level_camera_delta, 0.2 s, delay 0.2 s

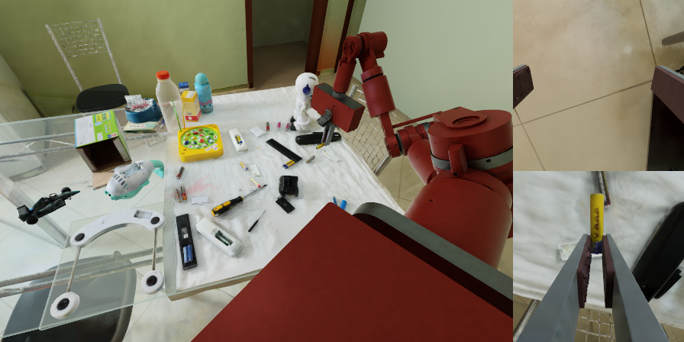R 232 513 661, -2 100 3, -53 -3 85, 8. L -408 994 -266, -17 97 17, 71 0 71, 94. Base. Head -46 45. Camera 585, -1 70 71, 100 1 0

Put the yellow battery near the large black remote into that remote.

R513495514501507501492 L500500500500500500500 E500500
